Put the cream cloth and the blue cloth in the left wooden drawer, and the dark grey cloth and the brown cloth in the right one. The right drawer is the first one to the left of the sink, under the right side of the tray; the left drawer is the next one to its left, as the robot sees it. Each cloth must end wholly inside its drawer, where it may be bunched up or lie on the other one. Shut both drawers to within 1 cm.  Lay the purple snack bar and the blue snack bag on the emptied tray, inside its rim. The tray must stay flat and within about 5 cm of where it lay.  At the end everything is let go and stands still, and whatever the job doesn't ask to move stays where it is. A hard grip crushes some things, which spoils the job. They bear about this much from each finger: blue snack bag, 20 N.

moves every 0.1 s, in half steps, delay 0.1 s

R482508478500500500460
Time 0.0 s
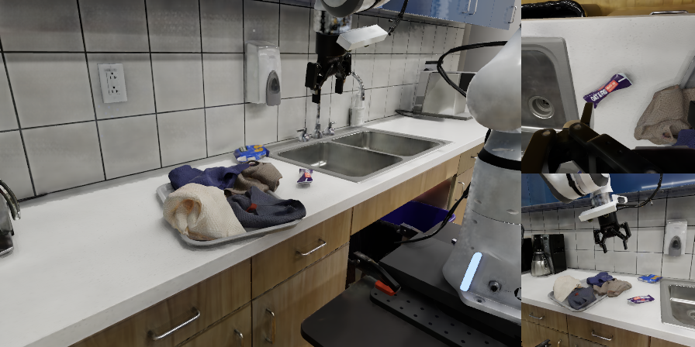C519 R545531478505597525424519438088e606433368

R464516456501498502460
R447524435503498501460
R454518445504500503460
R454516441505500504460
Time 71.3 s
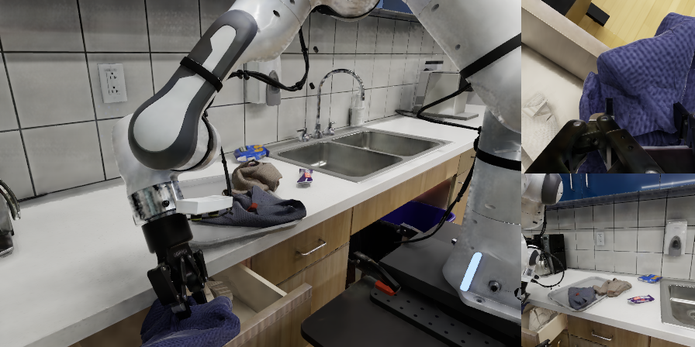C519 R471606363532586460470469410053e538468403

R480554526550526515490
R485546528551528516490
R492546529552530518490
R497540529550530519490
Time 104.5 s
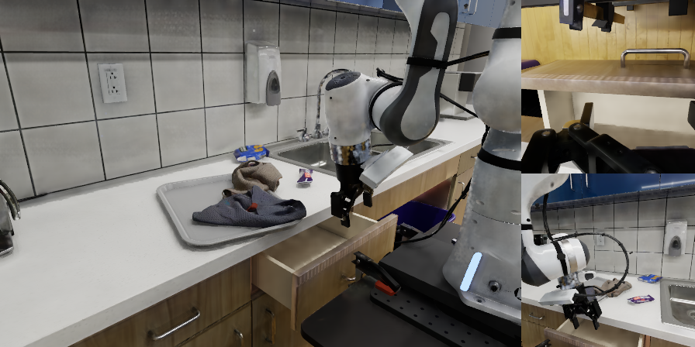C519 R560598439522596519426529439089e587435394

R443430552489502474500
R429418554488500481500
R420410555487498489500
R412406547487498497500
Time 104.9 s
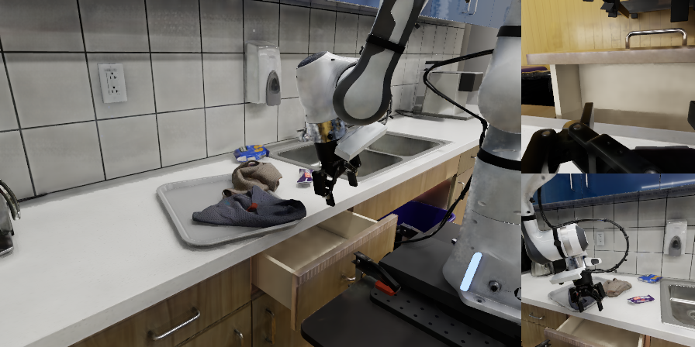C519 R550585448529595513427531439089e588434389

R407406539488496504500
R407418525490502507500
R407432516491508509500
R419456504494522510500
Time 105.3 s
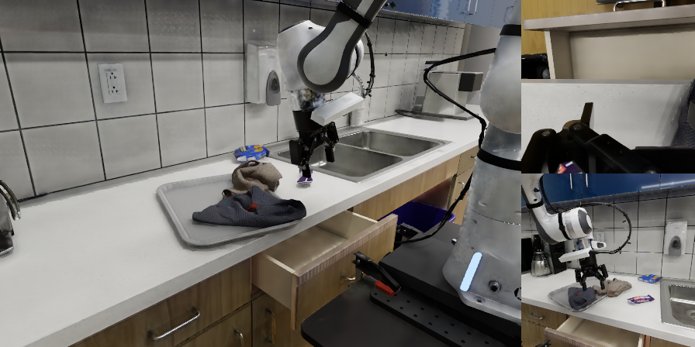C519 R536571456522597509425523438089e590434386

R429474494496532509500
R437492487496540506500
R437502483498546505500
R432510481498550505500
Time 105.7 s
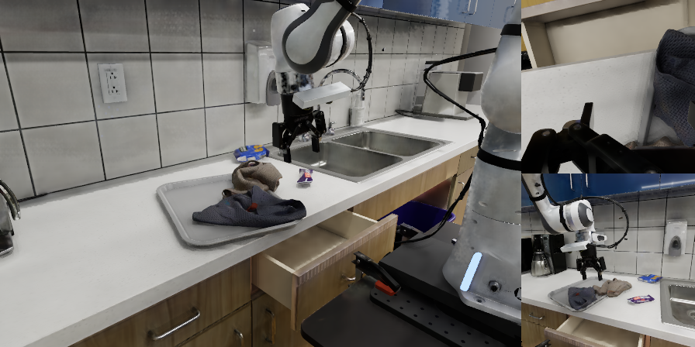C519 R527565458513599506416514447089e590433386

R426516482497552508500
R421524482497552508500
R419528483498552510500
R421530482497548508500
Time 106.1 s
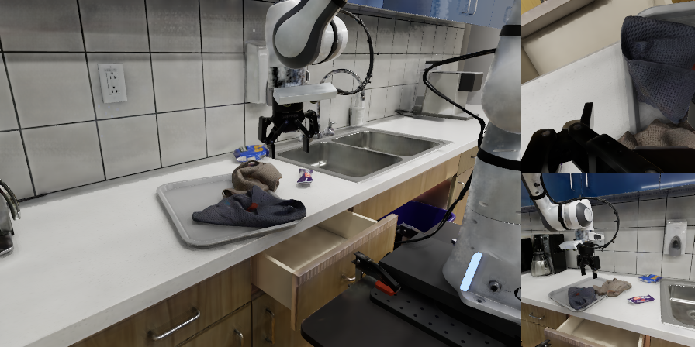C519 R517564456505600504404506472089e588434387

R428530483499544507500
R437528483497538504500
R453526484496526502500
R458526483496522500500
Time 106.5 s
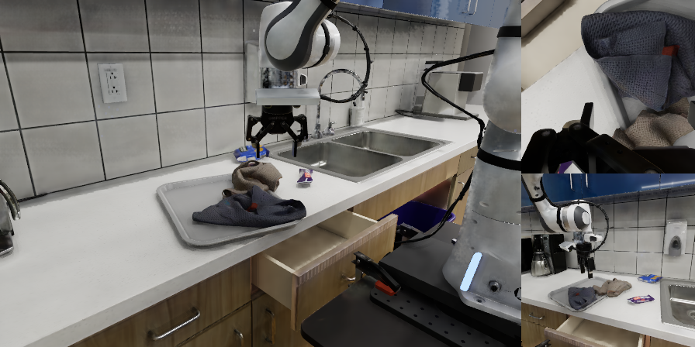C519 R509565456499600504400499491089e585434388

R462526483497520499500
R461526482497520499500
R460526480496520497500
R460526480495520498500
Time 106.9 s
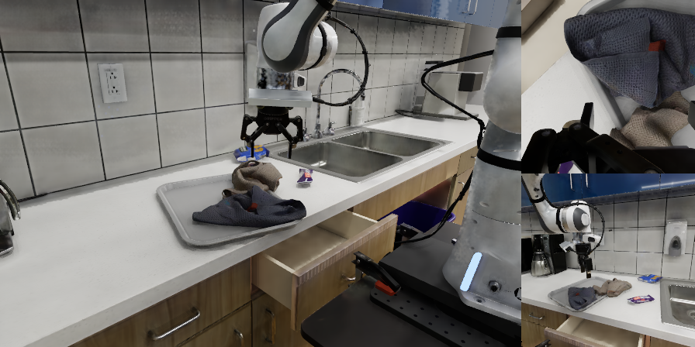C519 R506565456496600505400496498089e584435389

R460526480495520498500
R466526482495516498500
R473526482495512496500
R477526482495508496500
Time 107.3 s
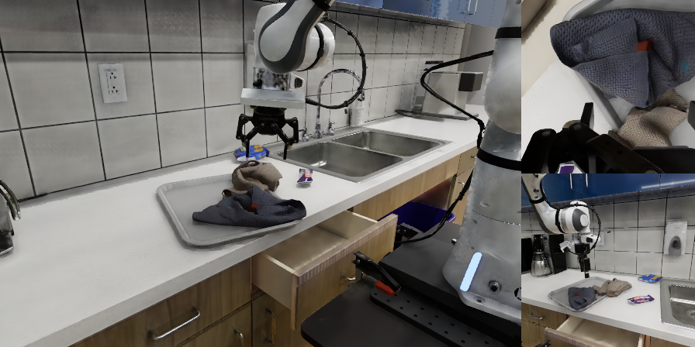C519 R503565456494600505400494506089e583435389

R479524481495506496500
R481524481495504494500
R481524481495504494500
R485522483495504494500
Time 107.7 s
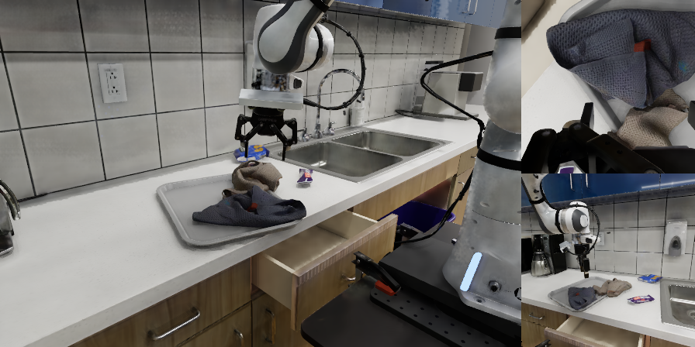C519 R502566455494600505401493508089e582435390

R490516489497502495500
R498508496
hold
R507494501
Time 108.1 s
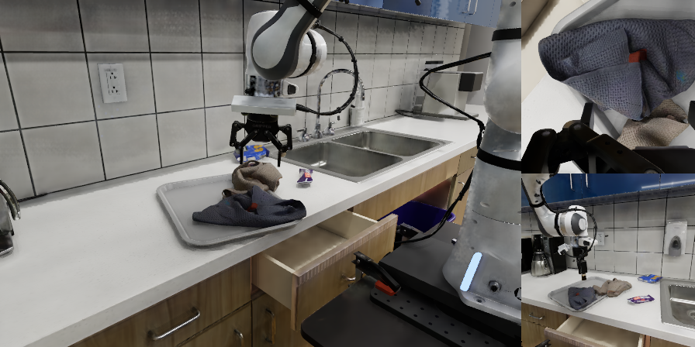C519 R500569453495600504401495509089e580436392

R507494501
R507494501
R507496501
R507496501
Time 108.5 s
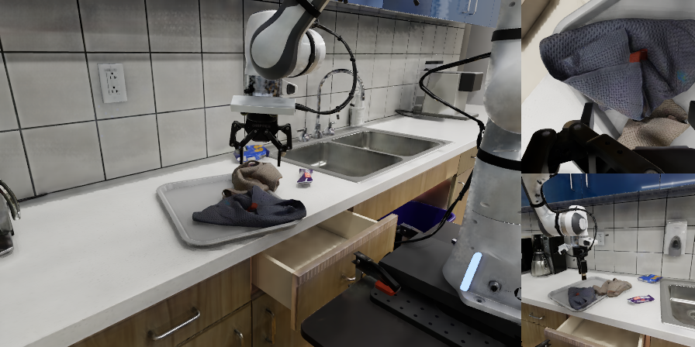C519 R500569453496600503401496509089e579436392

R505496502
R504496500
R504496500
R504496500
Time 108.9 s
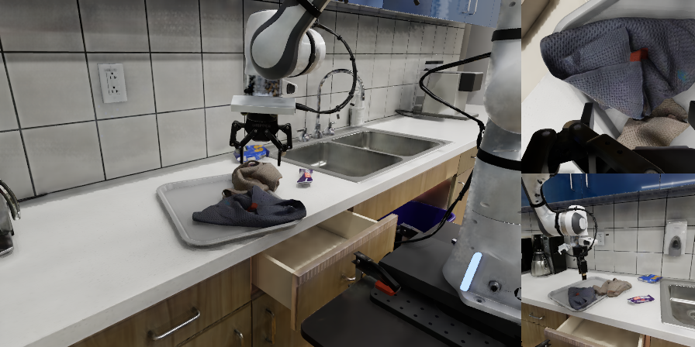C519 R500569453497600504400496509089e579436392

R506498499
R506500499
R504502498
R504502498
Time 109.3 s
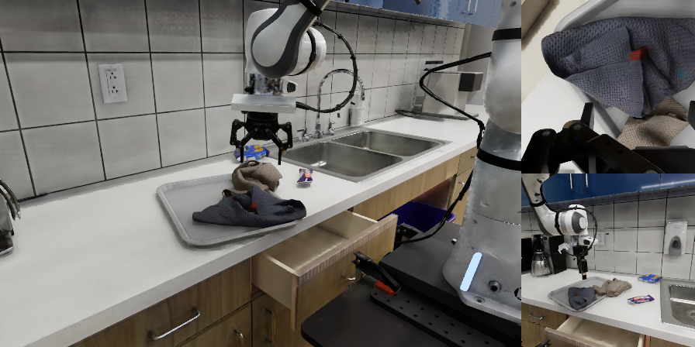C519 R500568453496600504400496509089e580436391

hold
hold
hold
hold
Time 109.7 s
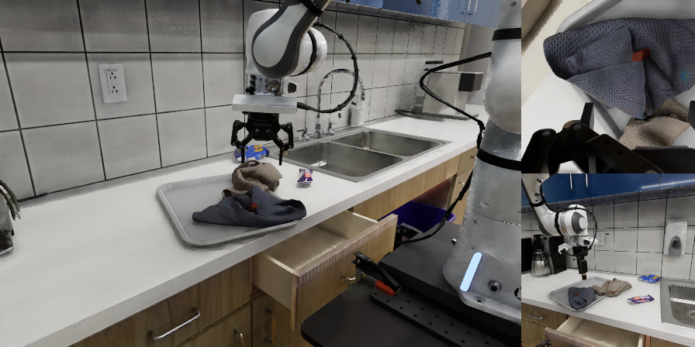C519 R501568453497600504400496509089e580436392

hold
R496530505
R495560507
R492576511500498500500
R489598513
R483608515
R483596515
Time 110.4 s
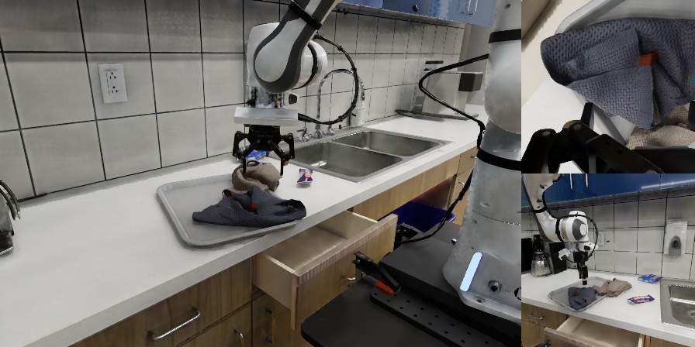C519 R502577453497600504400497508089e576438395

R482590514
R480578515
R480558515
R479552515
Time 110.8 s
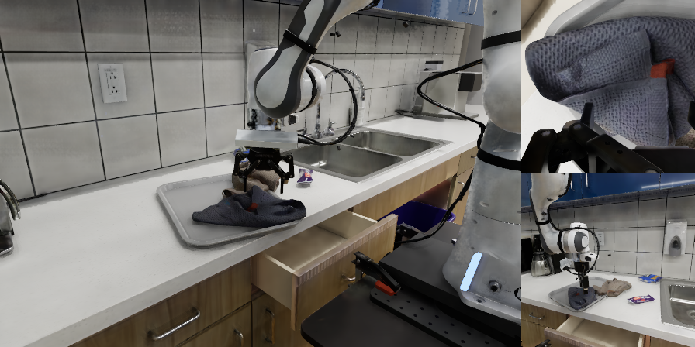C519 R502588453498600503400497508089e570442401

R479546515
R479544515
R480538515
R482536514
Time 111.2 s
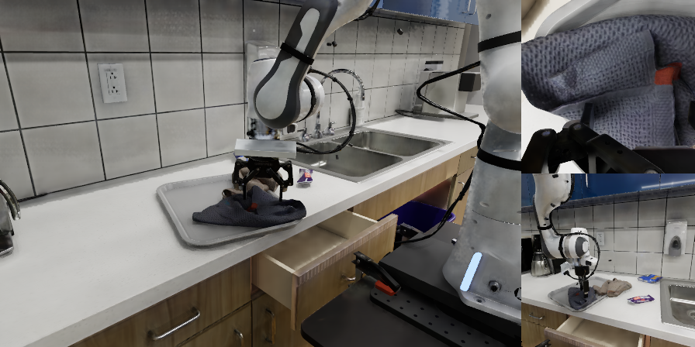C519 R501593454498600503400497508089e567444404

R482534514
R482534514
R482534514
R482536514
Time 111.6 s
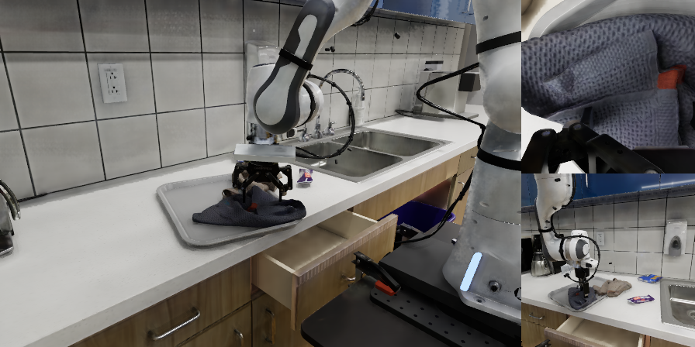C519 R501595454498600503400497508089e566446405

R484538513
R484538513
R484536513
R486536512
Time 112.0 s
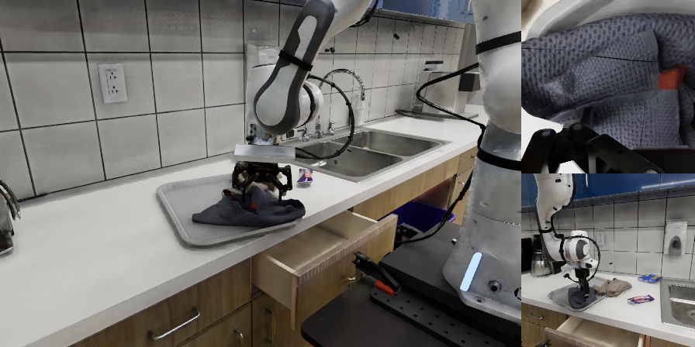C519 R501596454498600504400497508089e565446405

R486536512
R486536512
R486536512
R486536512
R486536512
R486536512499500503460
R486536512499500503460
R487536509499500503460
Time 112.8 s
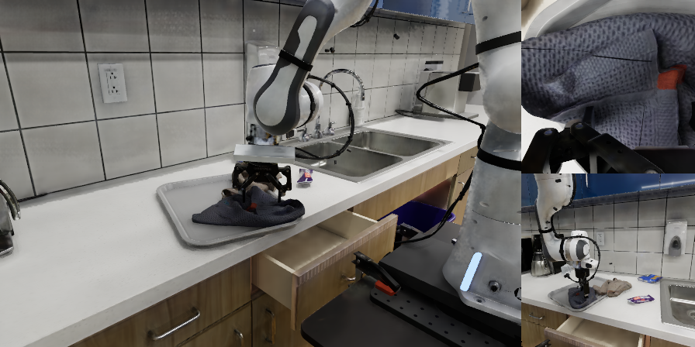C519 R500595454497600504400497508081e565446405

R492542506498500501460
R498546501497500499460
R503548501496500497460
R505550497496500497460
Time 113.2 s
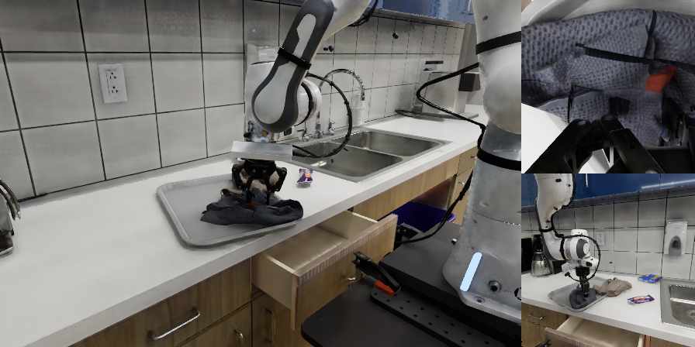C519 R498594456495600505400495507043e566446405

R509556495495500496463
R514560493495500496473
R512558494495500496479
R512556494495502496479
